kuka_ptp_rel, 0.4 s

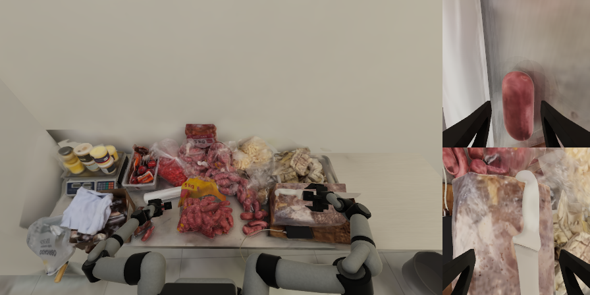R joints -8 118 -15 -93 43 -41 -51, 433 -464 322, 46 41 -78, 88 -8 48, 80. L joints -28 64 -44 -92 -7 10 -28, 508 343 58, 52 -15 -84, -85 -17 -50, 47. Camera -69 -68 1206, 69 3 -73, 2 -100 -2

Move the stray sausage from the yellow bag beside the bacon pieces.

R: GRIP(80.3)
L: PTP_REL {A1 -9.28, A2 9.53, A3 -3.26, A4 -15.38, A5 7.36, A6 8.07, A7 -5.26}
L: GRIP(47.6)
